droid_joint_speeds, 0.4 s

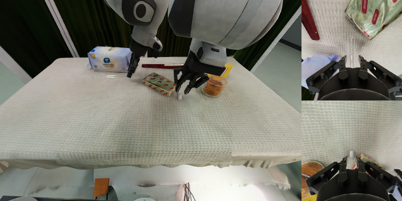R joints -5 13 18 -150 24 164 127, 424 -141 43, 1 19 -98, 3 98 19, 30. L joints -8 35 -15 -110 37 124 -10, 548 101 39, -5 42 -91, -99 -11 0, 42. Camera 76 -23 337, 68 3 -73, 5 -100 0

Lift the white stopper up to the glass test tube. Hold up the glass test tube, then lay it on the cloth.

[0.01, 0.04, -0.01, 0.01, -0.01, 0.02, 0.00, 0.65, -0.01, 0.03, 0.01, 0.00, 0.01, 0.02, -0.01, 0.51]
